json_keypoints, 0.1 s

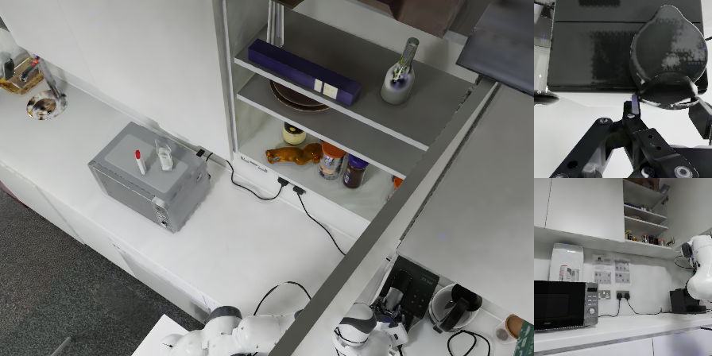R 606 -518 258, 85 4 -53, -5 100 0, 52. Camera -42 -391 1862, 45 29 -85, 56 -83 1
{"arm": {"points": [504.6, -523.1, 321.3, 608.0, -553.8, 257.8, 604.5, -482.4, 257.7]}}

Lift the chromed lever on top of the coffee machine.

{"arm": {"points": [512.5, -522.1, 345.9, 614.6, -541.7, 281.6, 612.8, -494.9, 281.4]}}
